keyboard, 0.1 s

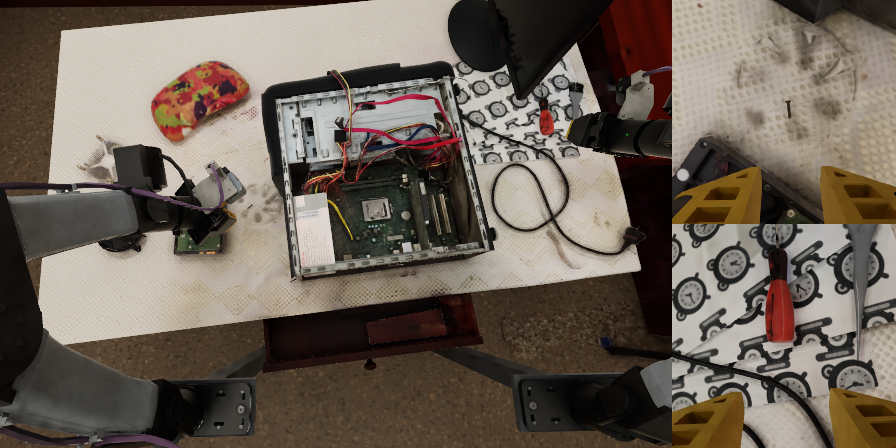R 499 609 340, -13 83 54, 98 20 -8, 39. L -218 644 187, 38 88 30, 60 1 -80, 26. Camera 706, 0 97 24, 100 0 0

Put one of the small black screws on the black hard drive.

L> d1 f3 w1 x1
